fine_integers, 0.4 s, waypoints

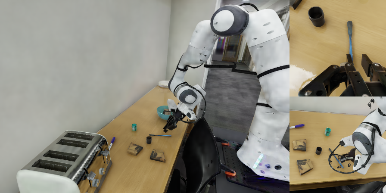R 464 -118 50, 51 21 -83, 38 -92 0, 24. Camera 240 706 607, 39 -85 -37, -90 -43 2
46399,-11755,5041,-28522,-5688,-8597,2409

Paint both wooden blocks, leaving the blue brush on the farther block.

46545,-11457,2780,-28520,-5700,-8566,2432
